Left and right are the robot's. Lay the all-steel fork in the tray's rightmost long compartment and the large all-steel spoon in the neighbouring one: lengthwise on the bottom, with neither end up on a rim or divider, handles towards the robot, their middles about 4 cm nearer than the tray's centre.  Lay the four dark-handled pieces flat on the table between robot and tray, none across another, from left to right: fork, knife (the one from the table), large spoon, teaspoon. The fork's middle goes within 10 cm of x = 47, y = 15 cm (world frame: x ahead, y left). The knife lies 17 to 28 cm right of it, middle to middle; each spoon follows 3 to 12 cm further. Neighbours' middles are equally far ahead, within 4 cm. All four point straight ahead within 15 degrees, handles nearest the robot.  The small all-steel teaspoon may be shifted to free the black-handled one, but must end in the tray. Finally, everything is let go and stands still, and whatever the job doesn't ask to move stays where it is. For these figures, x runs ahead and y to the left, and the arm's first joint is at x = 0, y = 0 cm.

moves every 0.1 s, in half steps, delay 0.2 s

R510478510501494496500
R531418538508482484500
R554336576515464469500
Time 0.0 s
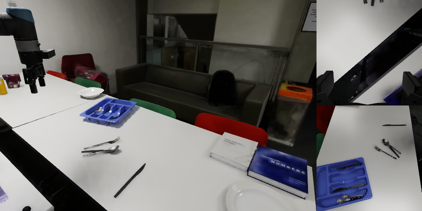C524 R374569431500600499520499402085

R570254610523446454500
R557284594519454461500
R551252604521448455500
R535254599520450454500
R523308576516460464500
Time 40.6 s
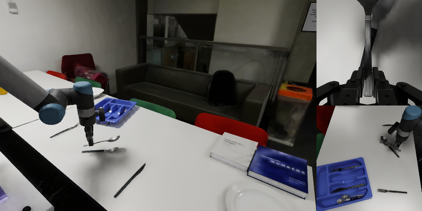C524 R422638436499600500534500406011

R559474737495426503490
R542474767495418503490
R525480715496434505490
R504482728496432505490
R483486735496432505490
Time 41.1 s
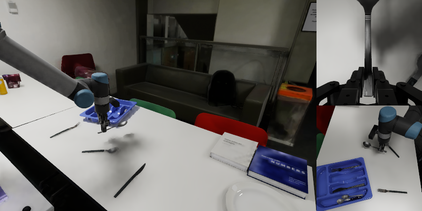C524 R430635468497600497565499424011

R463488749496428505490
R465490699497444503490
R450492692497444503490
R443494676497450503490
R440496658496454502490
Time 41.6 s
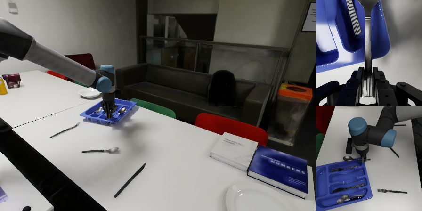C524 R427634500496600494586500449011

R448496626496462502490
R463496586497474500490
R477498553499484502490
R487498528500492500490
R494498516
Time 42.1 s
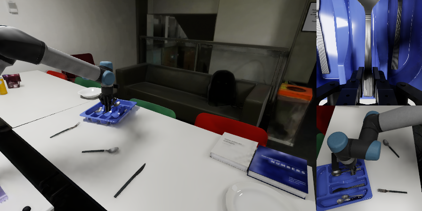C524 R420633519497600491594500467011

R497498510
R498498506
R499498504
hold
hold
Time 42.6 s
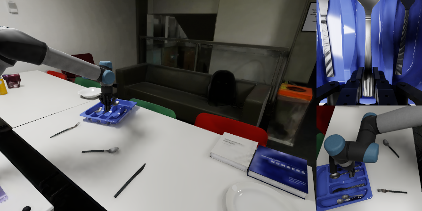C524 R419633521497600491595500469011

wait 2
R501510498
R501520498
R501532498
R501542498
R500548497
R500550497
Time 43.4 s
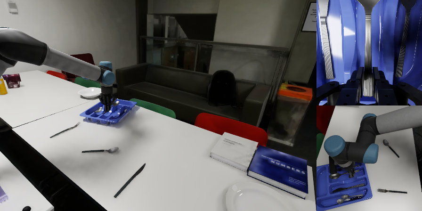C524 R420635521497600492595500469011

R500552497
R500550497
R500544497
R498540496
R498532496
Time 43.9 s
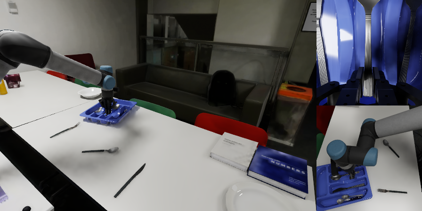C524 R420642522497600492595500469011

R498526496
R498518496
R498514496
R498510496500500500514
R500506497500500500506
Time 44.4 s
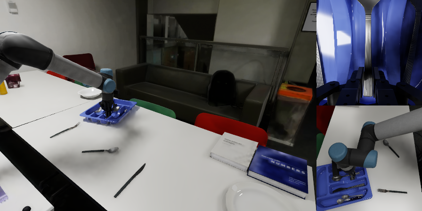C524 R420646521497600492595500469011

R500506497500500500506
R500504497499500502506
R500504497
R500502497
hold
